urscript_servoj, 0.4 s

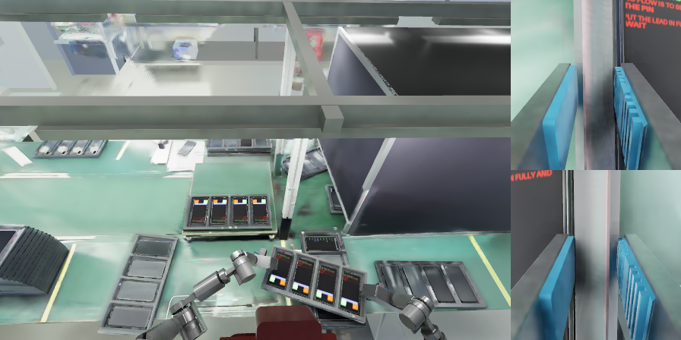R joints 103 -53 77 123 43 -94 -124, 309 -416 85, 38 20 -90, -33 -88 -34, 21. L joints -122 -107 148 -80 -16 79 -48, 454 -29 85, 28 -43 -86, -33 -88 34, 19. Camera -55 68 1220, 69 -4 -72, -3 -100 2
servoj([1.8014, -0.9244, 1.3396, 2.1514, 0.7586, -1.6491, -2.1574]) # right
rq_move(181) # right
servoj([-2.1290, -1.8616, 2.5828, -1.3992, -0.2811, 1.3786, -0.8307]) # left
rq_move(189) # left

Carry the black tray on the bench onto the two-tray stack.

servoj([1.7318, -0.9045, 1.4162, 2.1561, 0.7681, -1.6321, -2.1886]) # right
rq_move(255) # right
servoj([-2.1693, -1.9000, 2.6274, -1.3002, -0.3081, 1.3114, -0.8423]) # left
rq_move(255) # left
